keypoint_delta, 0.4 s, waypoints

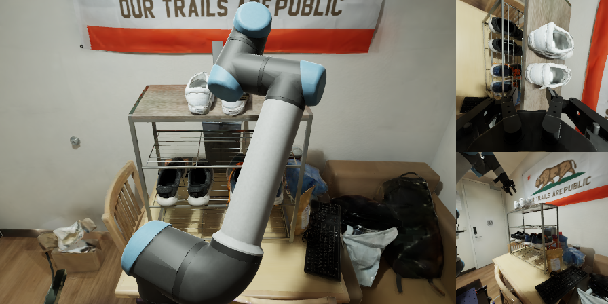R 31 322 852, -7 74 67, -6 -67 74, 53. Camera 1090, 0 54 84, 100 0 0

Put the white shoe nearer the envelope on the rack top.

R504503446500503498500497504
